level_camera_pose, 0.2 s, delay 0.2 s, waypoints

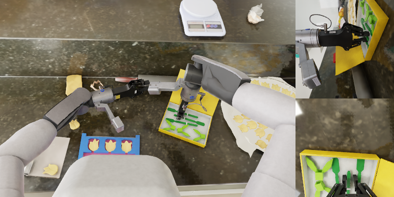R 203 832 498, 0 100 -1, 28 1 96, 13. L 61 761 584, 93 0 37, -1 100 2, 30. Camera 846, 7 82 57, 100 -9 0
R551708375500600499528501596013 L515690396593500537499600502030

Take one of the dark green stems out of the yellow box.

R551708374500600499528501596000 L515690396593500537498600505030
